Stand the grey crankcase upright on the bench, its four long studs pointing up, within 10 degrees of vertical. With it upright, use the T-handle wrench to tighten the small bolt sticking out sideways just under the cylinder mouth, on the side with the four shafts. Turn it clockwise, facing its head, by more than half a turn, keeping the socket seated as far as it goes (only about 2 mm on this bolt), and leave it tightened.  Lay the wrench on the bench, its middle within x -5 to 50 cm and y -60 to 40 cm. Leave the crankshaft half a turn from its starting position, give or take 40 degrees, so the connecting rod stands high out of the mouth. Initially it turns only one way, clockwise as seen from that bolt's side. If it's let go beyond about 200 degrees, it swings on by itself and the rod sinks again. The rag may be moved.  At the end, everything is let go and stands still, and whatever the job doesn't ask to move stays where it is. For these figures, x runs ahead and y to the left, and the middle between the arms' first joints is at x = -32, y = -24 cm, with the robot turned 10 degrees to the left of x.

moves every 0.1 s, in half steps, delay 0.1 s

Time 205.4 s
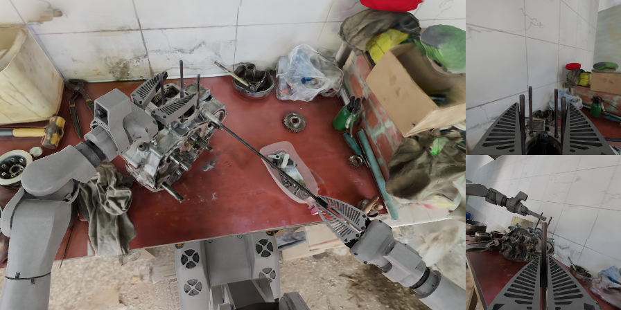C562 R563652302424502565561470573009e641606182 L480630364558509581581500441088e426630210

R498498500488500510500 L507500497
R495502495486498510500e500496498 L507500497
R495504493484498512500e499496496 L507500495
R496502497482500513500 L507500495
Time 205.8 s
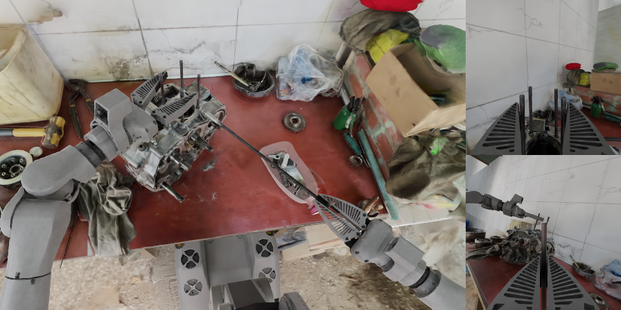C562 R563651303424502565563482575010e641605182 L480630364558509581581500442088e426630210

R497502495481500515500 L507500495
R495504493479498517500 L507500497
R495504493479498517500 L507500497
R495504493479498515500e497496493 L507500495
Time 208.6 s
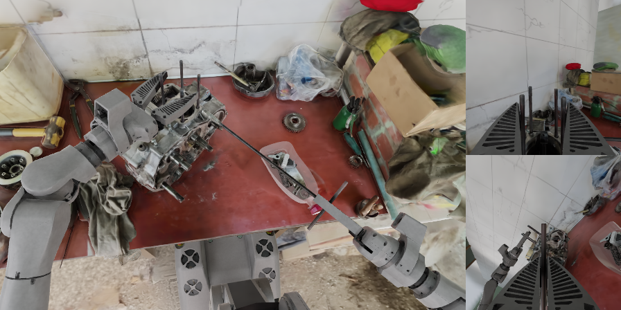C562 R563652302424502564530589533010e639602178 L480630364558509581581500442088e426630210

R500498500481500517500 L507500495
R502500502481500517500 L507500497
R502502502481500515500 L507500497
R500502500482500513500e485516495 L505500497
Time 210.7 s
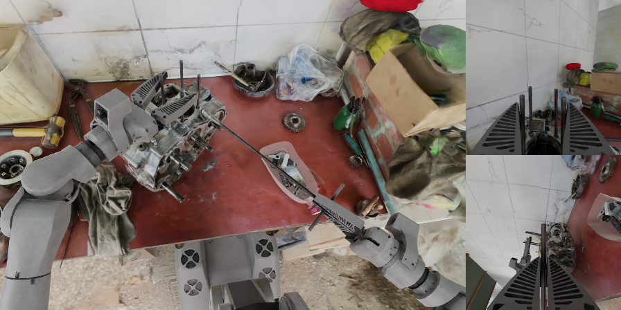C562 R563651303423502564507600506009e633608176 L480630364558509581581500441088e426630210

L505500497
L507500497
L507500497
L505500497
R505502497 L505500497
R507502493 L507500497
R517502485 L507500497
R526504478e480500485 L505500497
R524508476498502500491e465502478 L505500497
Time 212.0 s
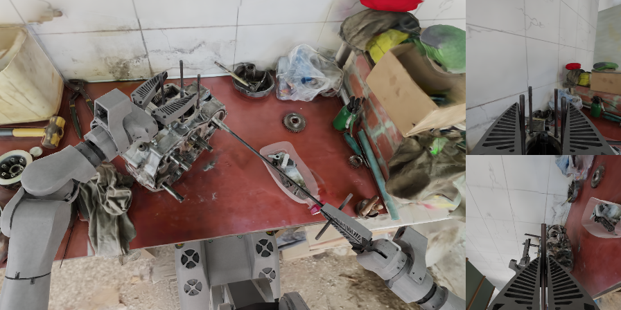C562 R566654297429503570507600503009e621607169 L480630364558509581581500441088e426630210

R491532494495528503491e383498458 L505500497500500498506
R488530498495532505491 L505500497500502498531
R492528501495532503491 L502500498500500500526
R490534500494528501491 L498500500500500500515
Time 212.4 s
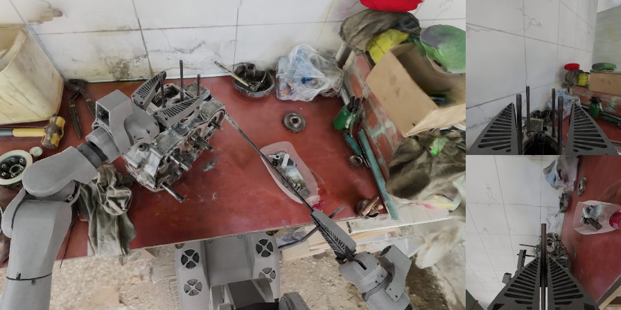C562 R563661296444504583504600498009e601605162 L481630363559509580581500441116e426631209

R487538506492526501491
R480542523492518499491e432508505 L492500497
R473546538494512497491 L491498490
R463544555496506497491 L485498479
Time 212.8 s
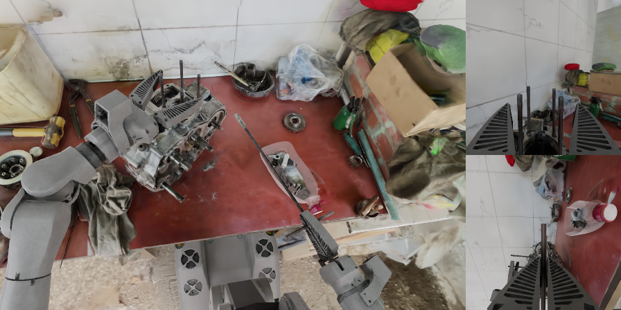C562 R558669300455509589503600492009e588606162 L480630363559509580581500441119e426630208

R457546562494504497491 L481496470
R457544564495502495491e497554528 L476498462
R457544564497502495491e505554531 L471498455
R458544558497500495491 L472500451
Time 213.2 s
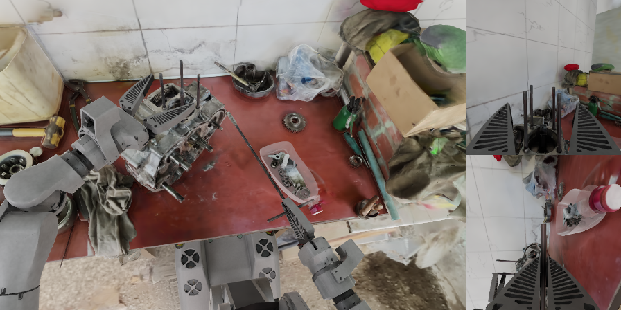C562 R549679311457514589505599487009e583615168 L474628356559509580581500441119e426628202

R457544552 L472502451
R460540532502496500491 L475502457
R461540514504492501491e519542530 L478502462
R466538498506490501491e530536525 L486500473
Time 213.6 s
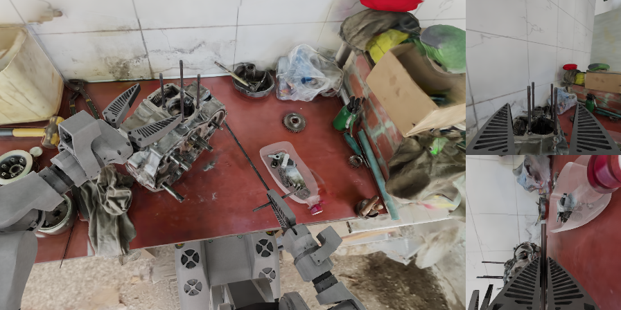C562 R540687318455514588505599487009e583624174 L468628347559509580581500441119e426626194

R473536491506490501491 L491500482
R485534493506494503491 L495498491
R491534494 L501500496
R496532497
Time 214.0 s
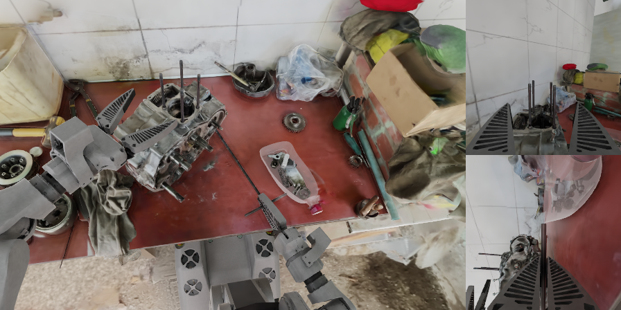C562 R537693316451510586504599490009e586630178 L467628345559509580581499441119e427626192

R498530500502498498491
R498524500
R500518498
R502512498
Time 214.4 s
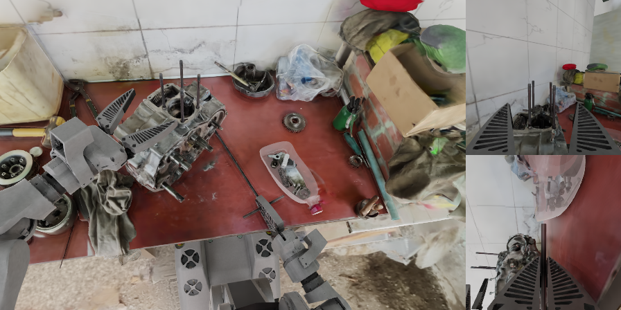C562 R536697317450509586503600491009e586632180 L467628345559509580581499441119e427626192

R502508498
R502506498
R502506498
R502506498
R502506498
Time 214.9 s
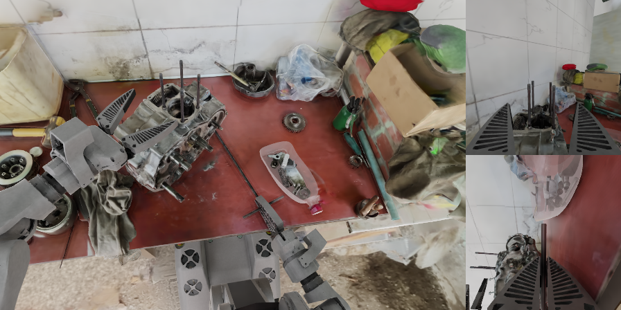C562 R536698317450509586503600491009e586632181 L467628345559509580581499441119e427626192

R502504498
hold
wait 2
R500502500496500497514
R500504500492500497513
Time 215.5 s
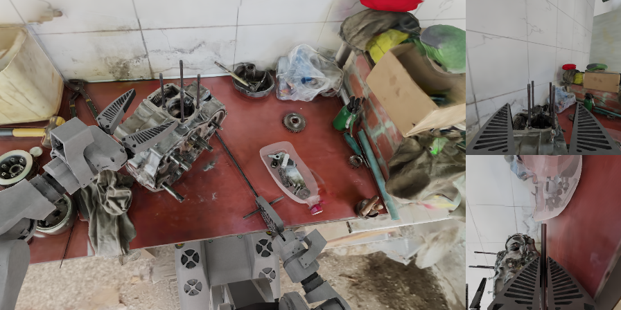C562 R536699317450511586505599491010e586632180 L467628345559509580581499441119e427626192

R498500502489500494532
R496498501487500494523
R496488501483500493537
R496480499481500491528
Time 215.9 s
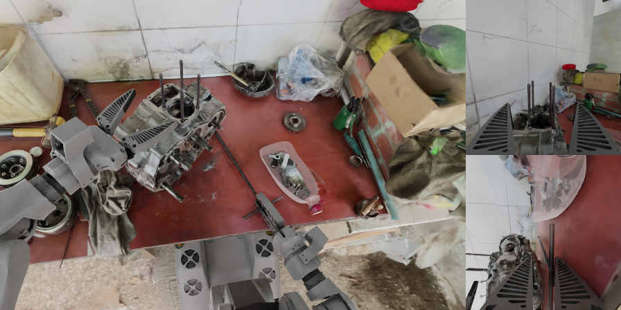C562 R536698318451521585510598482050e586629178 L467628345559509580581499441119e427626192

R494474499483500491540
R492470499483500493530
R489470502485500495540
R489472504488500496533
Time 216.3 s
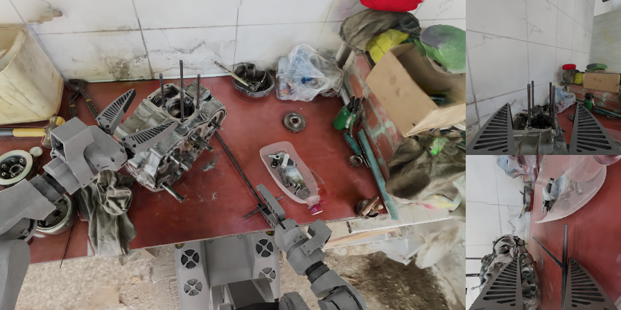C562 R536693319453533582517594472100e585625174 L467628345559509580581500441119e427626192

R497484493492500499520e514488488
R506494479496500501507e523484484
R513494470
R516488466
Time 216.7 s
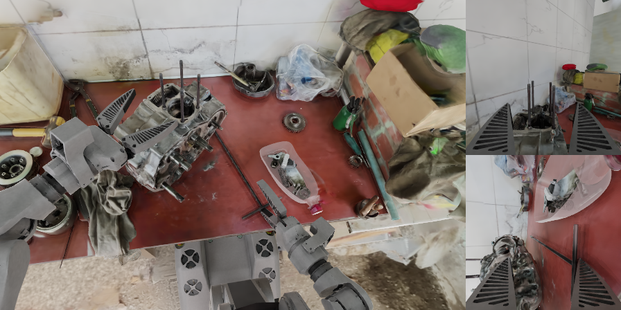C562 R537691316453536581518593469118e587622171 L467628345559509580581500441119e427626192

R515478472
R510474477
R506482487
R501492494
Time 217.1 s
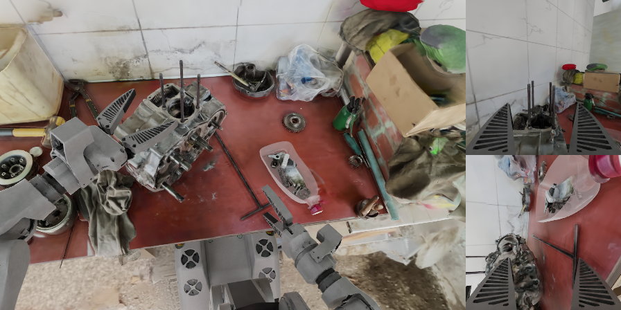C562 R539688312453536581518593469118e589618168 L467628345559509580581500441119e427626192

R498496498
R498496500
R498496500
R498496500
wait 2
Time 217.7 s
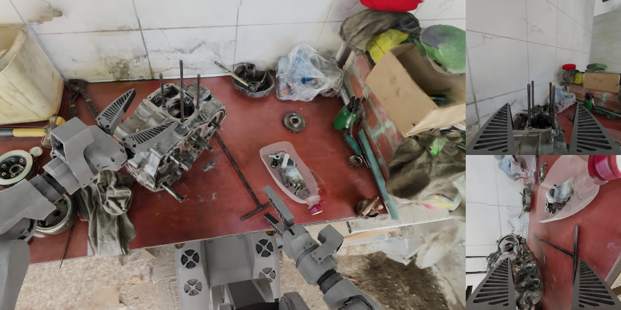C562 R539687312453536581517593469118e589617168 L467628345559509580581500441119e427626192

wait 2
R498494500
R498488500
R498478500506494491493
R496472499511490482493
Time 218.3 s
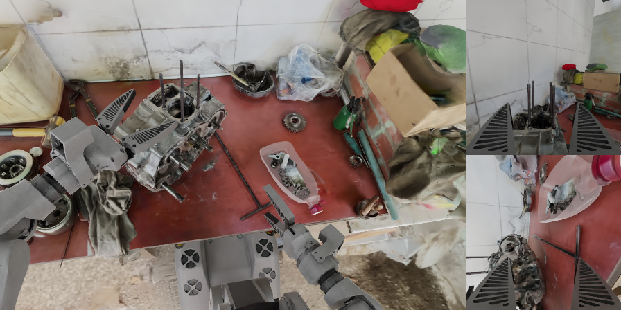C562 R539685312453536581519593470116e590616167 L467628345559509580581500441119e427626192

R489466504527478460487
R486464512540470444492
R474460522551464439485
R467460529555460438489
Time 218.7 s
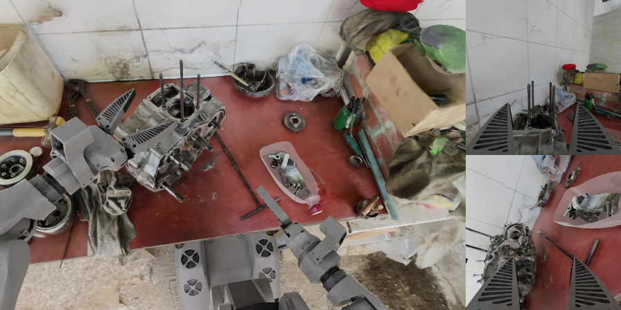C562 R536679313450533580555584499097e598618169 L467628345559509580581500441119e427626192

R457470538558460441485
R448476542564458444492
R444484545568460444487
R444486547570462445491
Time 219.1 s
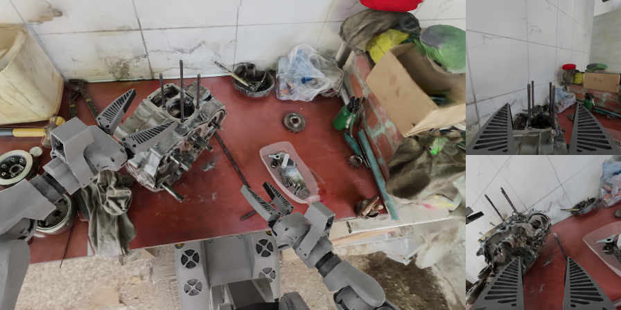C562 R527675320439523576576544547078e609628180 L467628345559509580581500441119e427626192

R443486549574464447486
R443486549576466448491e544562604
R445486548578472448488e533556605
R449486548579476450493
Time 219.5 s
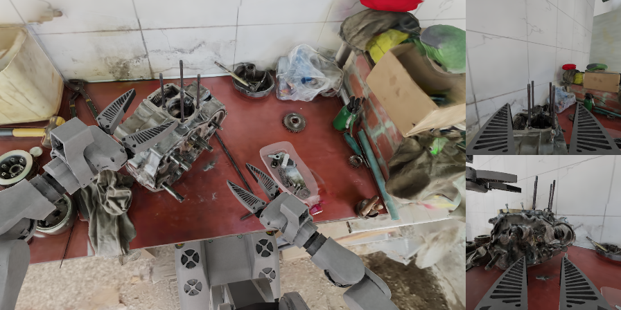C562 R515673328429510569567483572060e616640197 L467628345559509580581500441119e427626192

R452486547577480450491
R454488547575484450495
R461490540573490449495
R468492537573492449500
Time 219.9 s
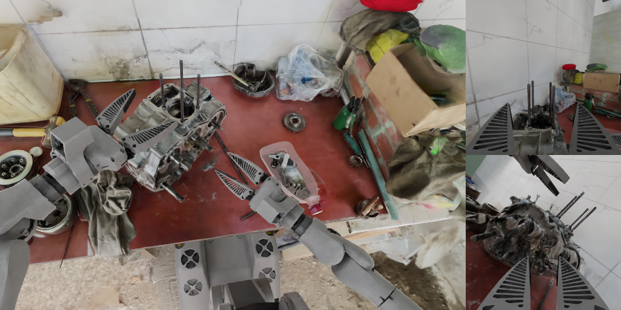C562 R506672335423502564542427554050e618647213 L467628345559509580581500441119e427626192

R475494530570496447500e514508551
R483496528568500446500
R492492521551500462500
R495494515534500475500
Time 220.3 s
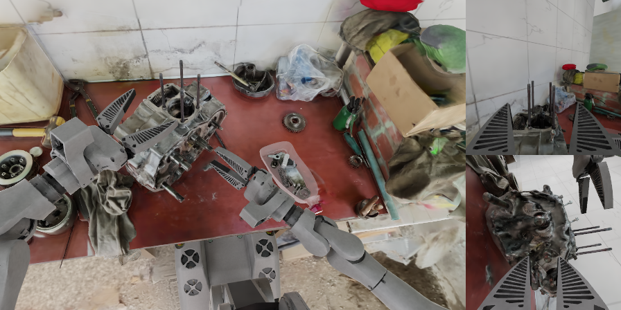C562 R502672339422501562511402515049e619648220 L467628345559509580581500441119e427626192

R498498510518500487500
R501498506505502495500
R501500504
hold
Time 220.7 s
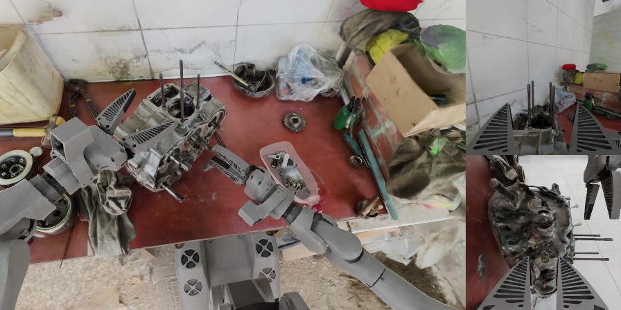C562 R501671340422501563506401508049e619648222 L467628345559509580581500441119e427626192

hold
hold
hold
hold
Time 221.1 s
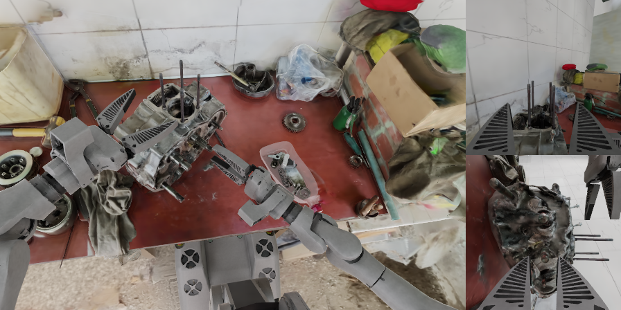C562 R501671340422501563506400508049e619649222 L467628345559509580581500441119e427626192

hold
R493500507
R486500512
R474498520502498500493
R467496527502498500493
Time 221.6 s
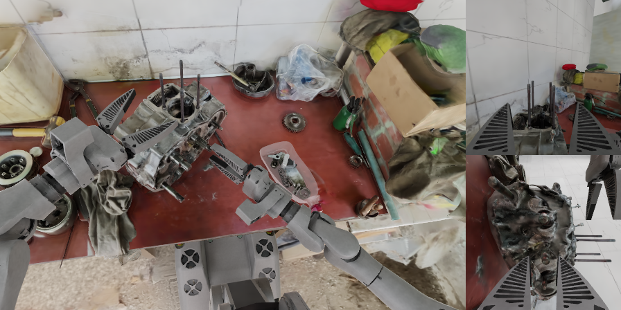C562 R499672342422501563505400508046e617650223 L467628345559509580581500441119e427626192

R470494523500498500494
R475492518
R485494508500500500460
R493496503502500500460
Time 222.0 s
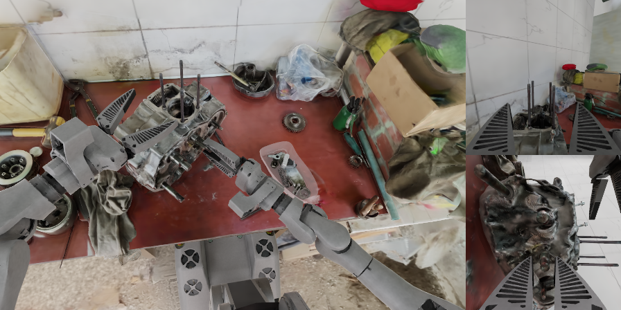C562 R494671345422501562505400508020e614651227 L467628345559509580581500441119e427626192

R498500500502500500480
R498500500500498500481
R498500500500498500481
R498500500500500500481
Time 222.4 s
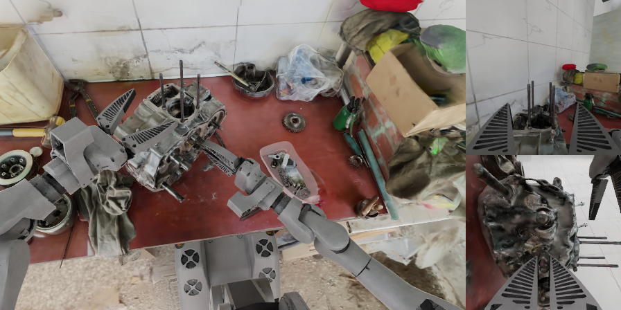C562 R494671345422501562505400508019e613651227 L467628345559509580581500441119e427626192

R498500500493500507490
R498500500484500514490
R498500500465500527490
R498500500451500539490
R498500500442500547490
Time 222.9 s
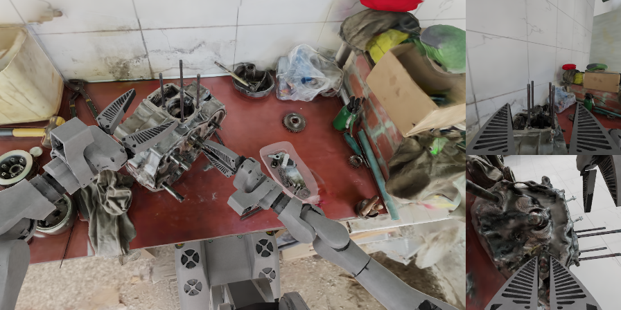C562 R494671346422501562522407529019e611652226 L467628345559509580581500441119e427626192

R498500498437500550490
R498500498435500552490e484502489
R498500498435500552490e484502489
R500500500437500552490
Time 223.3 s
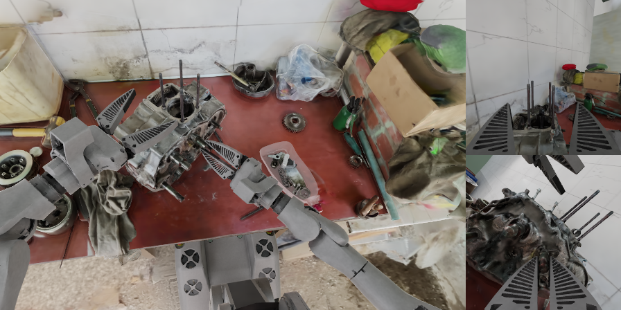C562 R494671346422501562551444566019e606652223 L467628345559509580581500441119e427626192

R500500498435500552490
R500500498435502552490
R500500500435502552490
R498502500435502552490
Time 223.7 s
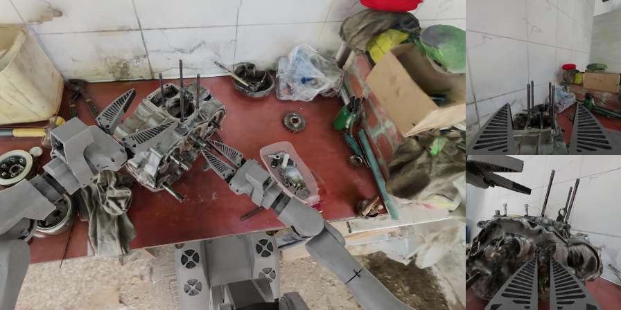C562 R494671345422501562562502578019e601653219 L467628345559509580581500441119e427626192

R498502500435500552490
R498502498433500552490e478498488
R498502498433500552490e477498490
R498502498435500550490
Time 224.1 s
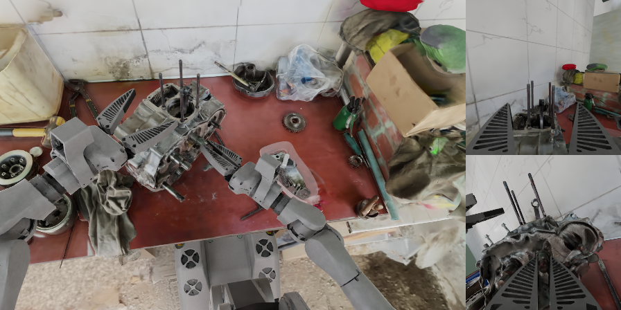C562 R494670346421501562550559563019e595652216 L467628345559509580581500441119e427626192

R498502498435500552490
R498502498433500552490
R498502498433500552490
R498502498440500547490
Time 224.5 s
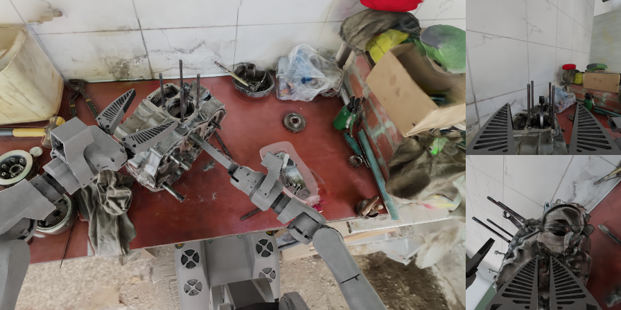C562 R494670346421501562521594526019e588652215 L467628345559509580581500441119e427626192

R498502498444500543490
R498502498460500532490
R498500498474500520490
R498500498486500510490
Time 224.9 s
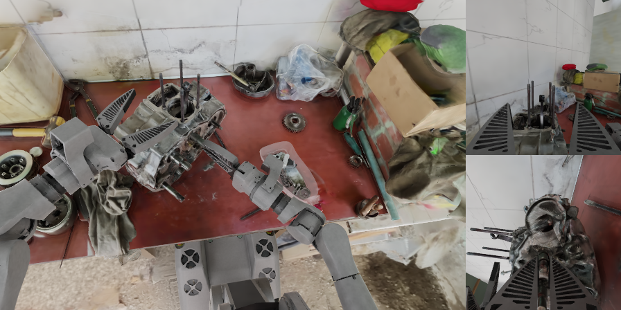C562 R494670346421501562499600497019e582651215 L467628345559509580581500441119e427626192

R498502498495500503490
hold
hold
R498502498500500502535
R498502498500500502535
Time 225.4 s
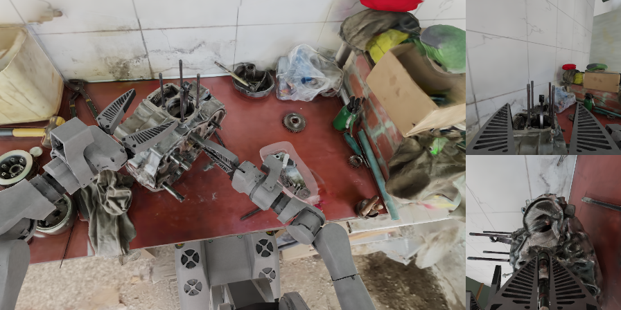C562 R494670346421500562497600495023e580651215 L467628345559509580581500441119e427626192

R498502498498500500530
R500502500498500500507
hold
hold
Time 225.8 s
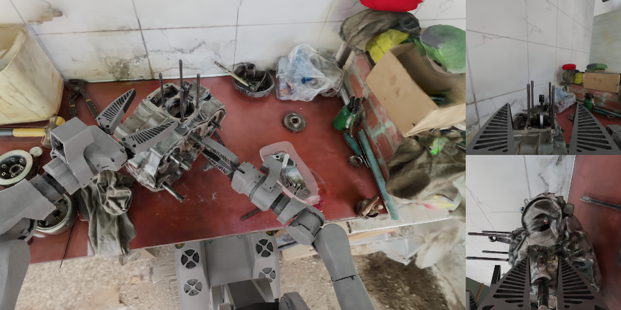C562 R494671345421501562497600495052e580651215 L467628345559509580581500441119e427626192

hold
R507498497500500500505
R511498492500500500505
R525500482500500500512
R535500473500500500511
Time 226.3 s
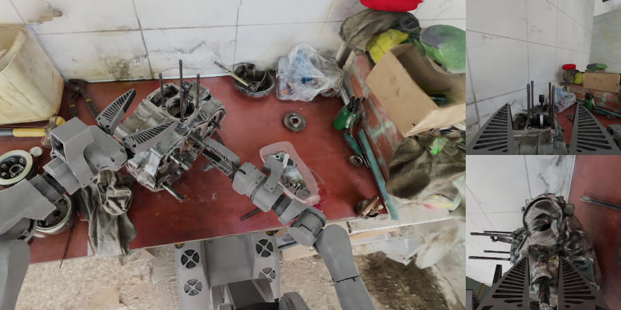C562 R496670344421501562497600494059e582651213 L467628345559509580581500441119e427626192

R547502463500500498520
R552502456500500498515
R547504459500500500517
R540504464500500500511
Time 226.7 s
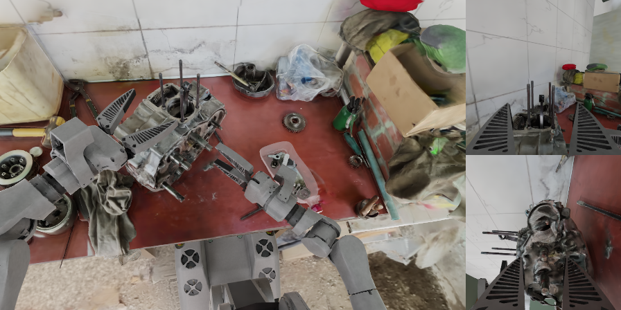C562 R505670337421500562497600495081e587649207 L467628345559509580581500441119e427626192

R529504474500500500510
R519502481500500500506
R511500492
R505500497
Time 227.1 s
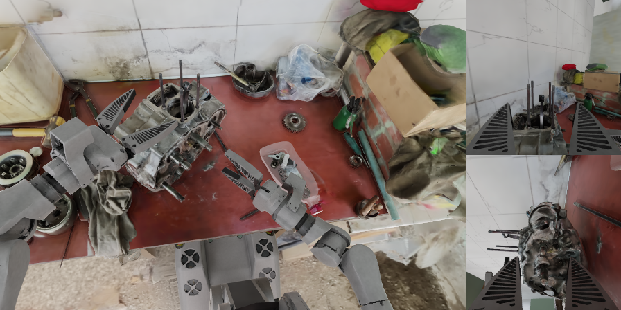C562 R509671333422500562496600495090e590648203 L467628345559509580581500441119e427626192

hold
hold
hold
hold
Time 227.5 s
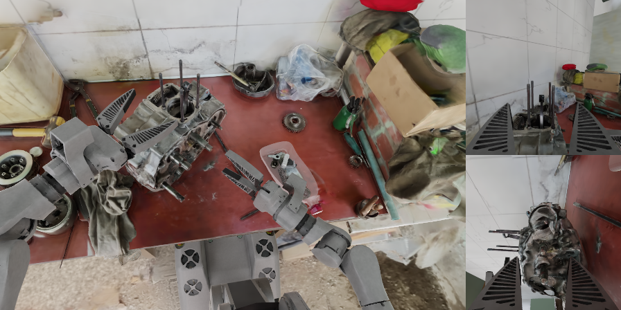C562 R509671333422500562496600495090e590648203 L467628345559509580581500441119e427626192

hold
hold
hold
hold
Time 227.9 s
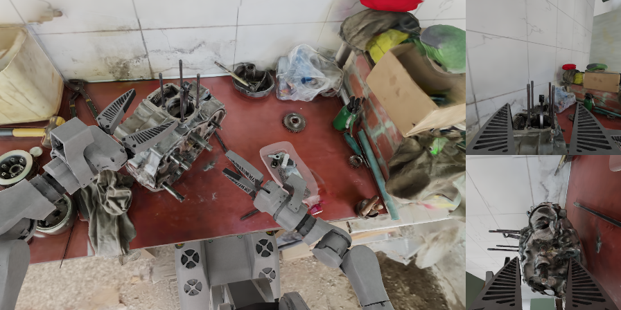C562 R509671333422500562496600495090e590648203 L467628345559509580581500441119e427626192

hold
hold
hold
hold
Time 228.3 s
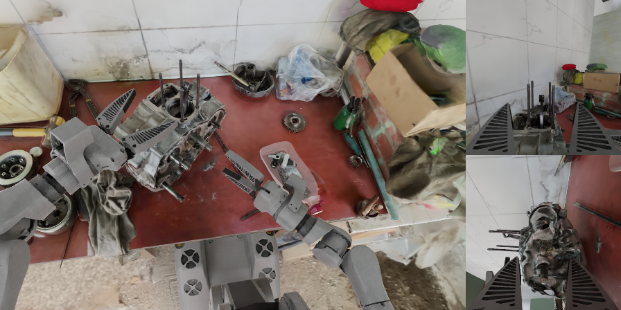C562 R509671333422500562496600495090e590648203 L467628345559509580581500441119e427626192

done
